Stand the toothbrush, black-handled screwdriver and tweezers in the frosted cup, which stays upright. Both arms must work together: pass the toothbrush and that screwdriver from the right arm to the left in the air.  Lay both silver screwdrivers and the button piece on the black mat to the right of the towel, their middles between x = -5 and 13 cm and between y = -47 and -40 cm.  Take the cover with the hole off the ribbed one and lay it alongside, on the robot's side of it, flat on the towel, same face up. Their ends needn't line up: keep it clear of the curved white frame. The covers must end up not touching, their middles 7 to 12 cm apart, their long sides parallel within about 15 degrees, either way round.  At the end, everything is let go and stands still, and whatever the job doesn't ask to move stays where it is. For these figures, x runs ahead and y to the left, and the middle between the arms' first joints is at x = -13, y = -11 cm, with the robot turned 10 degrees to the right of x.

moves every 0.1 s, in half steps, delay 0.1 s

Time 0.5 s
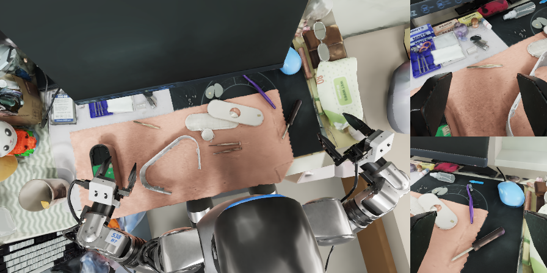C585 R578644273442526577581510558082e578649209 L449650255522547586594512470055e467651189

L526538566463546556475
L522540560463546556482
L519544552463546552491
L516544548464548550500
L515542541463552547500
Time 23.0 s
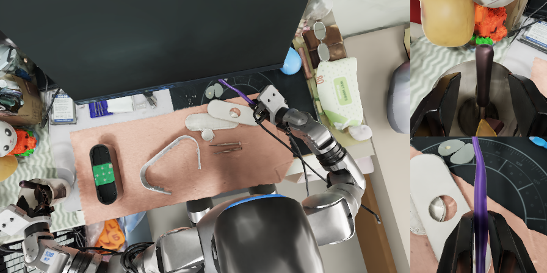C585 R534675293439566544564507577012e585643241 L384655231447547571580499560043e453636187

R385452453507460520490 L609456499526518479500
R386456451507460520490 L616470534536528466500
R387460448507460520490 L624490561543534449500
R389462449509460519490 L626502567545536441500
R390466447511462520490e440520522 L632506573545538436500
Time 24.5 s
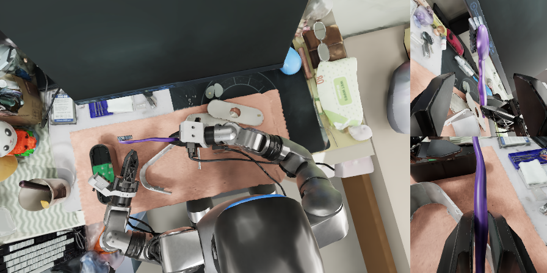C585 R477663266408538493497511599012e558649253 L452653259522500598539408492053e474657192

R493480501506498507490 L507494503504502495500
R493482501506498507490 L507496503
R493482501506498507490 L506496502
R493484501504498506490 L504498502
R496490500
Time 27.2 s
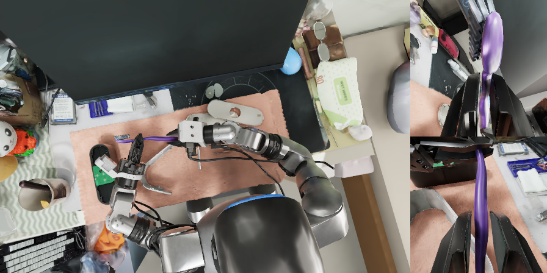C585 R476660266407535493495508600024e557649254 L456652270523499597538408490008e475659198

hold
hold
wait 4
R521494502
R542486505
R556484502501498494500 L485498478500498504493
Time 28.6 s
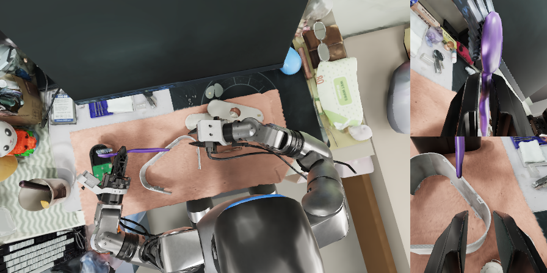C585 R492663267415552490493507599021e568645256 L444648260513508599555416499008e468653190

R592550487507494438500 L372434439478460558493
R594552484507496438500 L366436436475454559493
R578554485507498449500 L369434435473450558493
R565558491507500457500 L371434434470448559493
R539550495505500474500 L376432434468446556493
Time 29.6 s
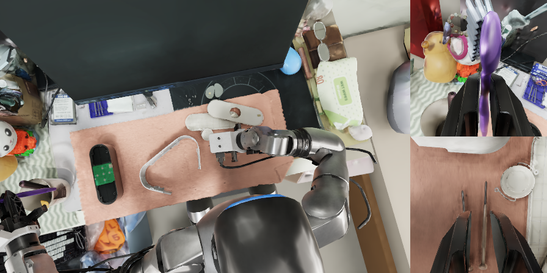C585 R513678262452587490490506599017e572639260 L392621235439531572574492567008e452628183

R505500509 L407490458496486509493
R503500508 L433494467498490506493
R502500505 L466496479498494504493
R502500505 L481494488
L492494492
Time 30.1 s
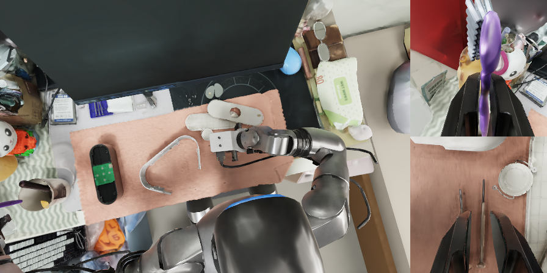C585 R514679263452587491490505599017e572639260 L377619229432530567569497572008e448620186

L493494495
L495492496
L495492496
L497492497
L496494498
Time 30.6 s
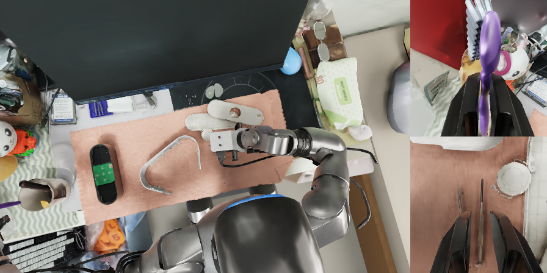C585 R514679263452587491491505599017e572639260 L376619229431530566569498573008e448620186

hold
hold
hold
hold
R502516501 L502528501
R502532501 L502556501
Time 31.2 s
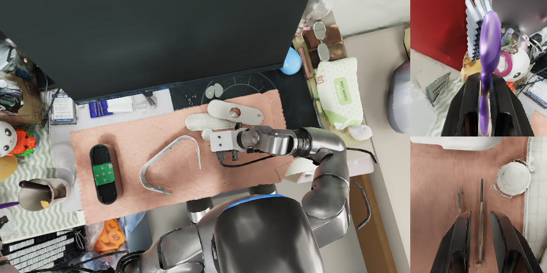C585 R514679263452587492491505600017e572639260 L376619228431529566568498573008e448621186

R501540498 L503586503
R501538498 L502598505
R502524496 L502602505
R500512496 L502600505
R499504493498500499483 L502582505
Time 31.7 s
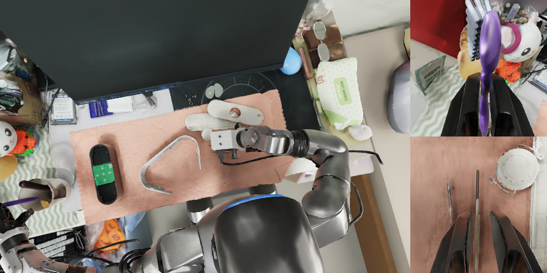C585 R514685264452587493492504600017e573640258 L376638228430529566568497573008e451631185

R501504494498500499483 L503566503
R502504490496498498495 L503548503
R502504490 L501542503
R502504490 L501526503
R501504492 L501514503
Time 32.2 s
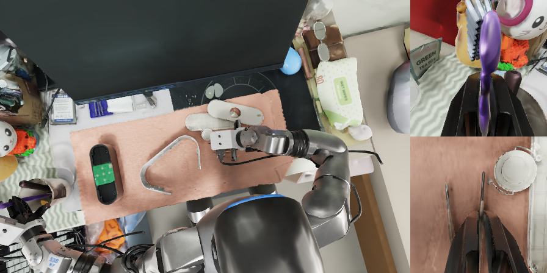C585 R514685265452587493492503600005e573640258 L376650228430529565568499573008e453636186

R501504492 L501506503
R502504494 L503504503
R502504494 L503502503
R501504494 L503502503
R502504494 L503502503
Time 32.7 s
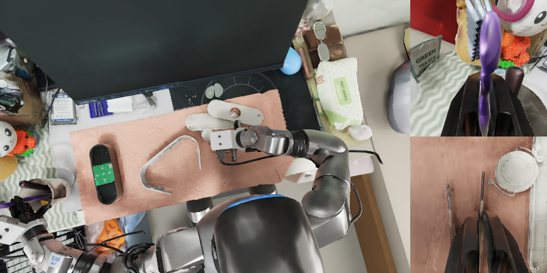C585 R514685264452587493491503600005e573640258 L376651228430530565568499573008e453637187

R502504494
R502504494
R502504494
R502504494
R509478499498502499496 L500500500501500498530
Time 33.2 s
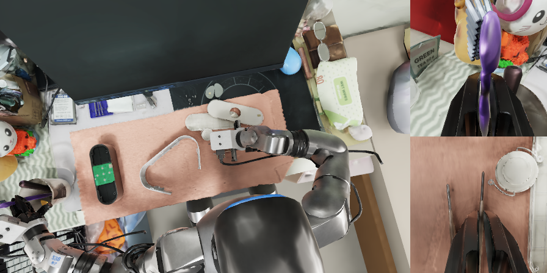C585 R514685264452587493491503600005e574639258 L376651229431530566569499573008e453637187

R518454503496504498496 L500500500501500498530
R544444519494514504496 L500500500501500498521
R562450533492522509496
R593466542490532513496 L518484484
R603470548491536516496 L538470466
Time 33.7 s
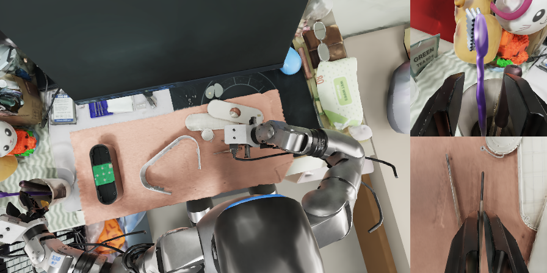C585 R526679266453588491502511599005e582634255 L377652228431530566569498573036e454637185

R616474554496538514496 L565456456
R616474558503536512496 L580446456
R621478558511536509496 L569452466
R622478561517534505496e530456441 L550460480
R621480558522532499496e519468450 L524476490
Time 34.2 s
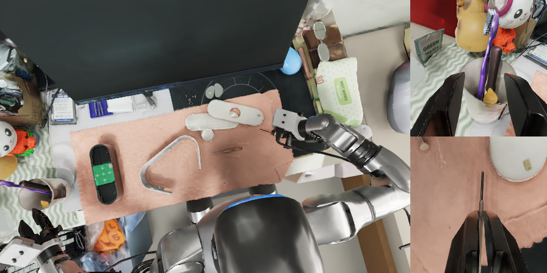C585 R556679272449586500531519593005e598621240 L391645219432531566569498572036e464636174

R623482559527528492496 L509490493
R599502549524520489496 L501496494
R572522541521514492496 L499500491
R538532527513506495496 L499500491
R523536512507502494496 L499500491
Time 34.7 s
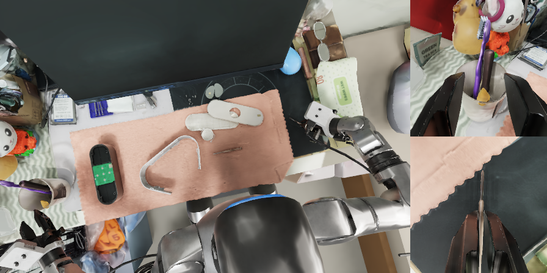C585 R577682279454587518548507587005e601619232 L393642219432529567570498572036e466636173

R512520507504500495496 L499500493
R510508507 L500502496
R510500507503502497517
R508500506503502497517
R510498507503502497512
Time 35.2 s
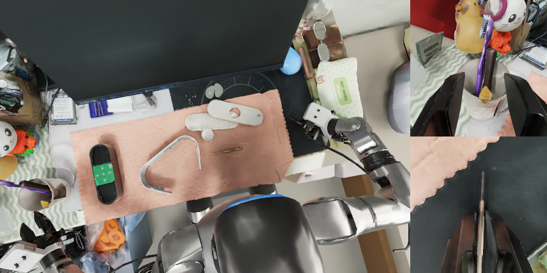C585 R578685279455587519548506588014e600622232 L393643218431530566569498572036e467636172

R511500505
R509500504
R507500503
R504498502
R504498502
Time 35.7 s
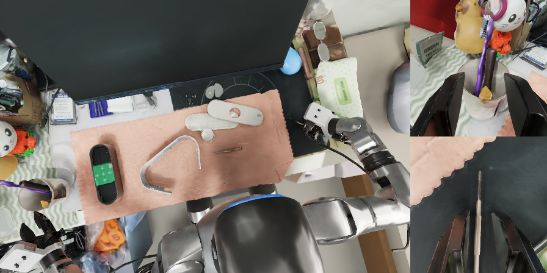C585 R578685280455587520548504587020e600622232 L393642218431530566569498572036e467636172

hold
hold
hold
hold
hold
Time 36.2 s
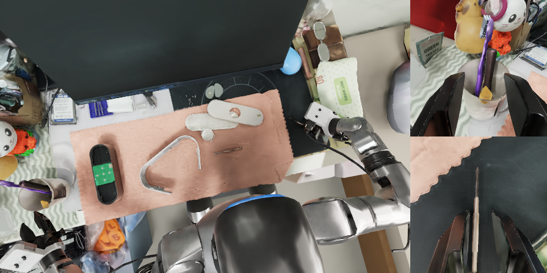C585 R579685280456587521549504587020e600622232 L393642218431530566569498572036e467636172

hold
R494472499
R490444498499496502500
R455440494497486507500
R425452492497476512500
R385478473494464515506
R360494460491452516506
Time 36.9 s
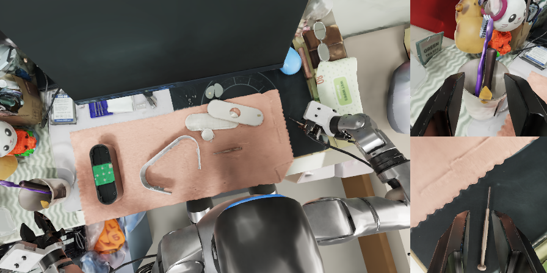C585 R572676279454587515540506591022e600617234 L393643218431530566569498572036e467636172

R348504444491448516500
R353508431493446510500
R357502422499448508500
R360496421506450507500
R378502424508456506500e444568544
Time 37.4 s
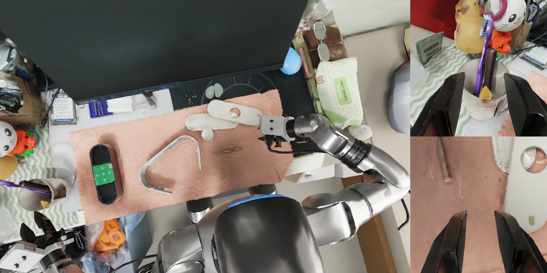C585 R539675270442581494502508600026e595626244 L393643218431530566569498572036e467636172

R396510432509462504500e440564538
R437524454508476501500
R469532471505486498500
R487524484503492499500
R489508491501494503500
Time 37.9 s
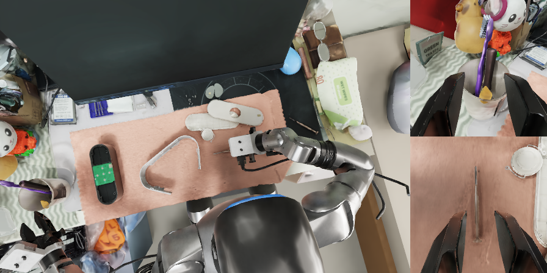C585 R523678260442581487483504598026e586637250 L393643218431530566569498572036e467636172

R490498493500494504500
R490496493500496504500
R490496493
R491496492
R492496494
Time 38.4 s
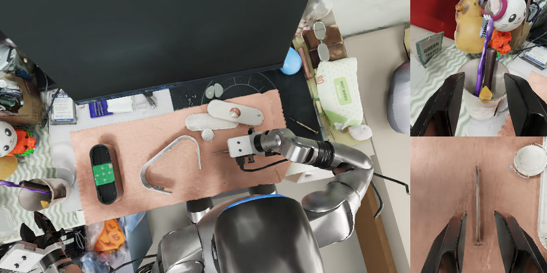C585 R522679260442581487482503598026e586637249 L393643218431530566569498572036e467636172

R494496498
R496498498
hold
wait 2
R500514500
R500532500
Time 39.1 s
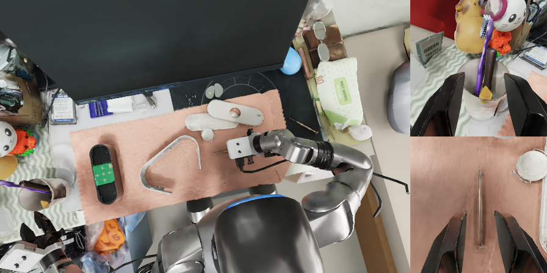C585 R521679259441580486480503598026e585638249 L393643218431530566569498572036e467636172

R504540502501498498500
R504540502
R504524500
R503512499
R504504500498502499474
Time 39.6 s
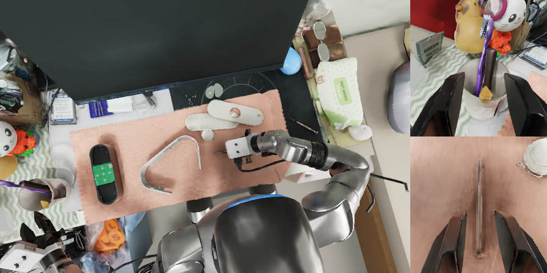C585 R521685259442580486479502598026e585639248 L393643218431530566569498572036e467636172

R504504500498502499474
R503504499498502499488
R504504500498502499494
R504504500498502499494
R504504500498502499494
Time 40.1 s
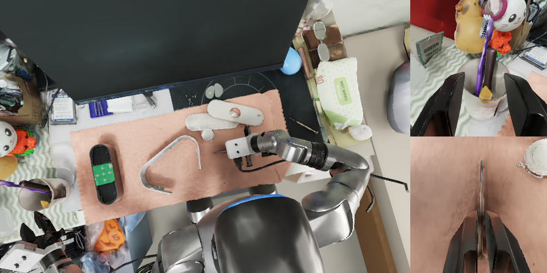C585 R521685259441580486479502598006e585639248 L393643218431530566569498572036e467636172

R504504500
R504504500
R504504500
R504504500
R504504500
R504504500
R504502500
R504504500
R514476508
R525448517499504497494
R552442535493512501494
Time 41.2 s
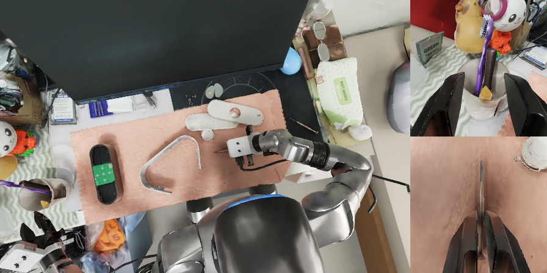C585 R523684260442581487481503598006e587637248 L393643218431530566569498572036e467636172

R571452552489518506494
R602470572489530506494
R614474585492536508494
R625478590499544508494
R630480592506550507494e520480463
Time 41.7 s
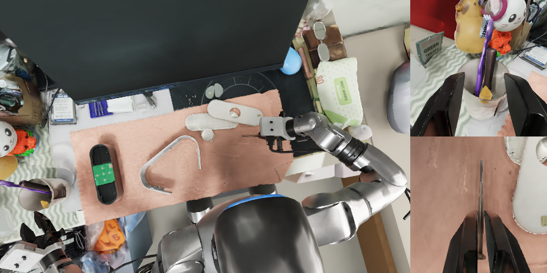C585 R546679272442581491502513599006e596626242 L393643218431530566569498572036e467636172

R634484588516556504494e515490461
R639484587522560500494
R614500570522550499494
R587518557520540500494
R549532534513522499494
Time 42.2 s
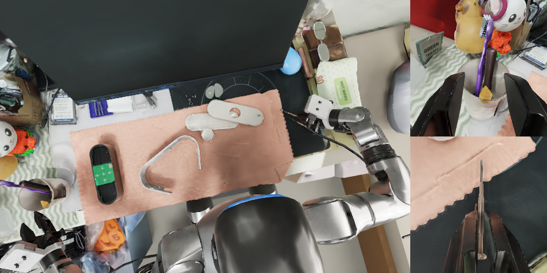C585 R574680285444580520542507591006e599624235 L393643218431530566569498572036e467636172

R529538519508510497494
R511522509
R507510505
R506500502501500498515
R506500502501500498516
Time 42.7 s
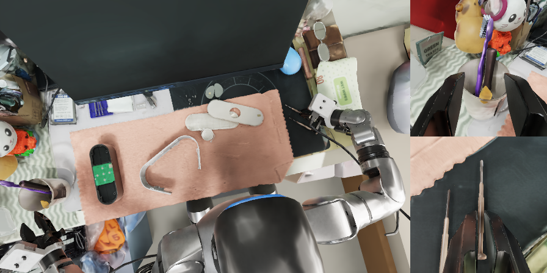C585 R578686288445579527548503588008e597629235 L393643218431530566569498572036e467636172

R506500502501500498511
R506500502
R504500502
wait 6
R496472500500498500500
R490444498501496498500
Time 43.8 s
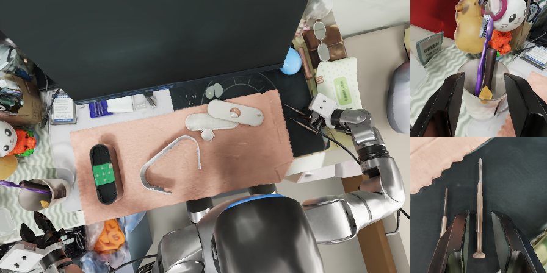C585 R579685288447580527548502588020e597628236 L393643218431530566569498572036e467636172

R447438497504478495509
R404446500509460493509
R367470491510440487516
R350492480509428478512
R352504470508420475517
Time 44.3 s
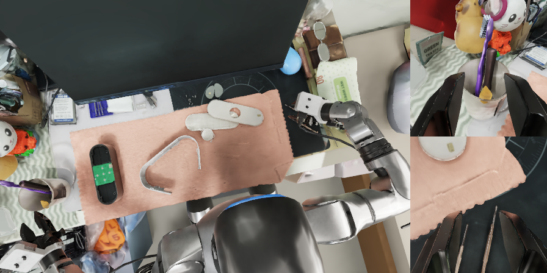C585 R563675289448584517523494597037e597623240 L393643218431530566569498572036e467636172

R363512459507418475512
R380512455505418474510
R388510457507416475505
R402508460508416477500
R410506462507414479500
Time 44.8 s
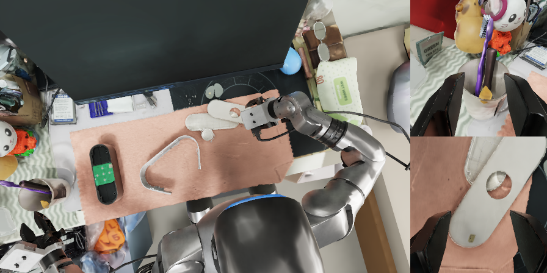C585 R532674284459591495460487591055e585628257 L393643218431530566569498572036e467636172

R418502463509414480500
R420500464510412482500
R425498466509412484500
R429496468509412484500
R436504471508420486500
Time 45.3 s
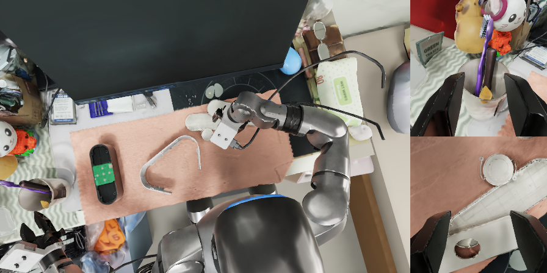C585 R512674277479596481412490547055e565628269 L393643218431530566569498572036e467636172

R442512473507426488500
R465522481506450492500e436482507
R482528490505468493500e459484504
R494518493502486496500
R493504491498490499500
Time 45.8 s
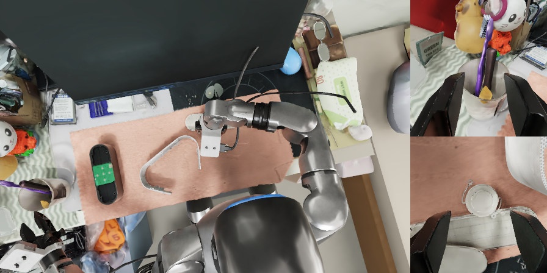C585 R503679273495598480400496509055e551626271 L393643218431530566569498572036e467636172

R492492494499494502500
R491492496499494502500
R491490496499494502500
R491490496499494502500
R493492495
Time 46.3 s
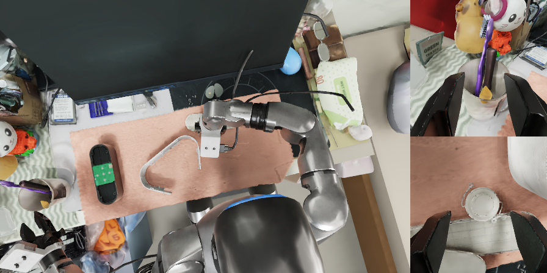C585 R503679273495598480400497507055e550626271 L393643218431530566569498572036e467636172

R495496496
hold
hold
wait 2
R500516500
R500532500
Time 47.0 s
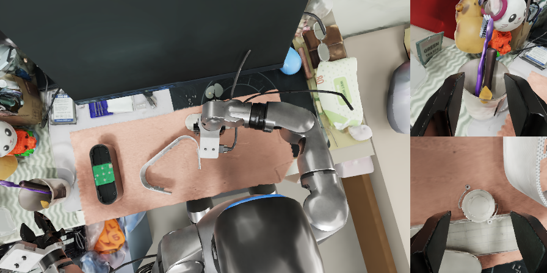C585 R502679272495598479400496506055e549626271 L393643218431530566569498572036e467636172

R501540503
R503540503
R503526503
R505514504
R506506502502500501460
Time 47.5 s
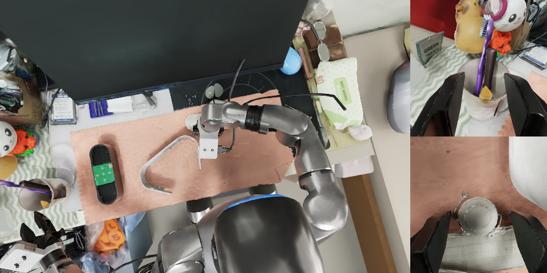C585 R501684272495598479400496505055e547628270 L393643218431530566569498572036e467636172

R504506502503502499460
R502506501502502501460
R504506502501502498464
R504506502501500498464
R504506502501500498464
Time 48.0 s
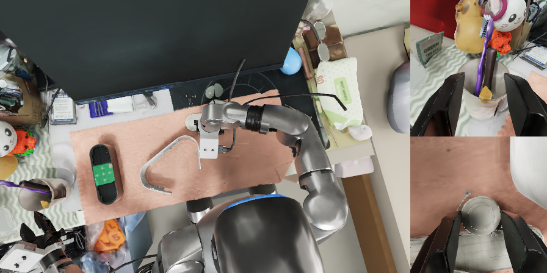C585 R501684272494598479400495505036e547629270 L393643218431530566569498572036e467636172

R502506501
R502506501
R502504501
R502504501
R504506502
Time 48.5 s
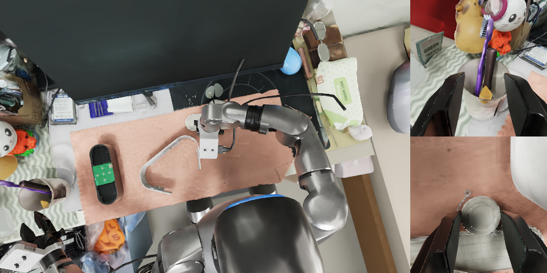C585 R501684272495598479400496504036e548628270 L393643218431530566569498572036e467636172

R504506502
R504506502
R504506502
R509480504500506500490
R516456509499508502490
R543444512491524505490
R562446513485536509490
R596462519483556510490
R611470521482564512490
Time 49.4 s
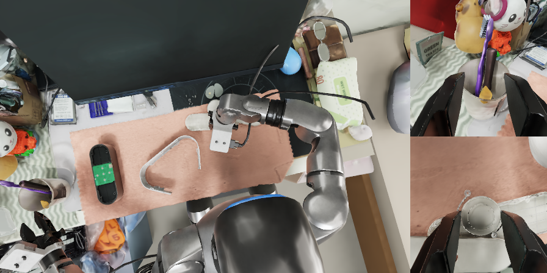C585 R513677276490597477403496523036e561625271 L393643218431530566569498572036e467636172

R619478533486572512490
R615480542489572511490
R614486555496574505490
R614490564500576500490
R614496570504578495490
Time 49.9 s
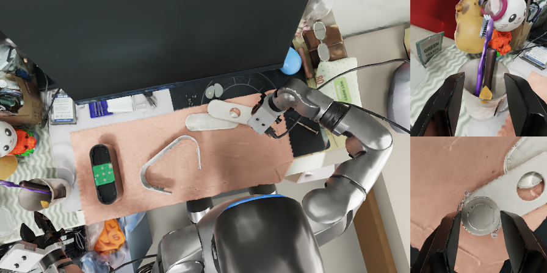C585 R543675285475595479431498572036e584620262 L393643218431530566569498572036e467636172

R618500576506580492490
R615506577507576488490
R613510576508574486490
R592526559507558488490
R569540542506544492490
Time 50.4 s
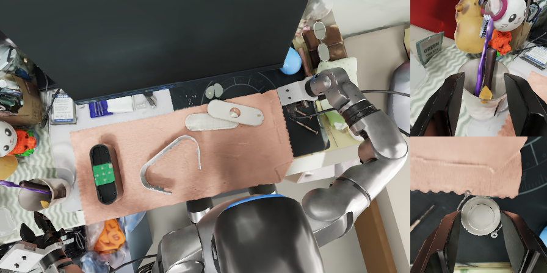C585 R567677299476597497479498598036e588618259 L393643218431530566569498572036e467636172

R543542522504526495490
R529538513502514494490
R522522505502506496490
R516508503
R515500500502502496515
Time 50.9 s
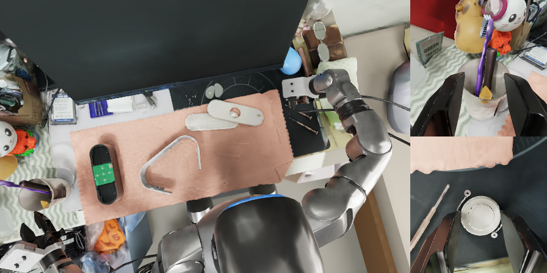C585 R572685303478597502493497600036e585623260 L393643218431530566569498572036e467636172

R512500498500502496515
R513500499500502496513e502508494
R514502497e502508494
R511500500
R504500500
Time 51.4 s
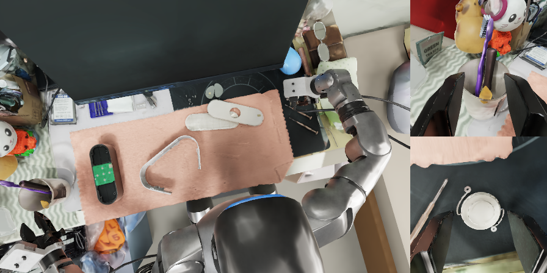C585 R573685303479598503494496600051e586623259 L393643218431530566569498572036e467636172

hold
hold
hold
hold
hold
hold
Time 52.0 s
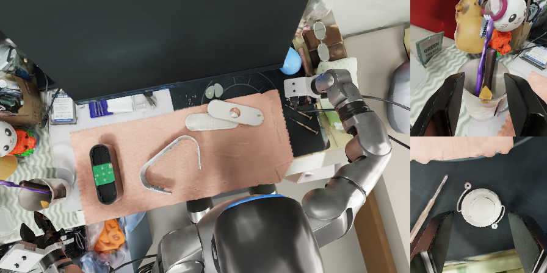C585 R574685303480598503494496600051e586623259 L393643218431530566569498572036e467636172

hold
R496472498499500502500
R493442497500500504500
R466440488500504515509
R438452482502506525509
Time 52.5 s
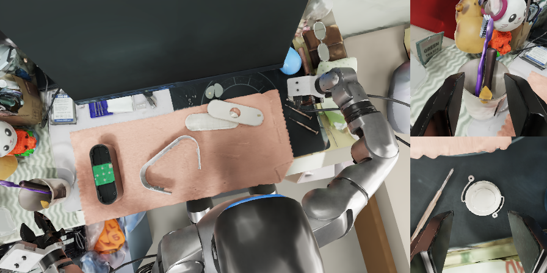C585 R575680302480598502495497600053e588621258 L393643218431530566569498572036e467636172

R395472466501512539523
R369482455500520550520
R345484449500526552512
R343478450499528549500
R361484458497526538500e487552495
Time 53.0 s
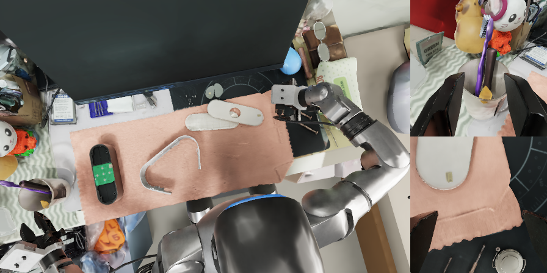C585 R551676293453588507510498599080e591621254 L393643218431530566569498572036e467636172

R384494461495522528500e479562498
R430508481500516515500
R466518492501508507500
R488516497
R494506499
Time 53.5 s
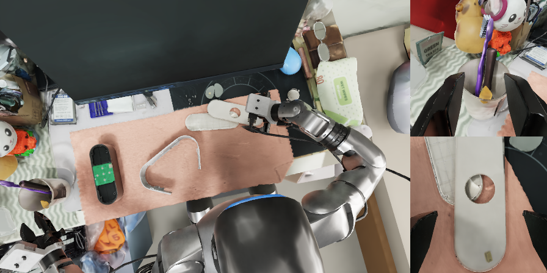C585 R533679287440580511523504597080e588630253 L393643218431530566569498572036e467636172

R496500500
R494498499
R494498498
R493496497
R494496498
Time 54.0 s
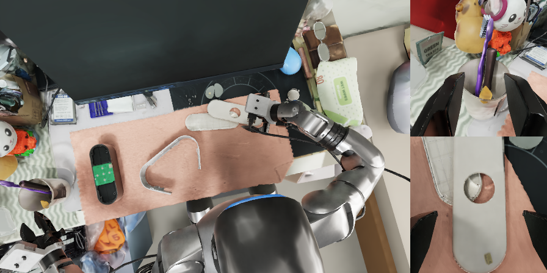C585 R533679287440579512524503597080e588631253 L393643218431530566569498572036e467636172

R496498498
hold
hold
hold
R499516502
R499532502
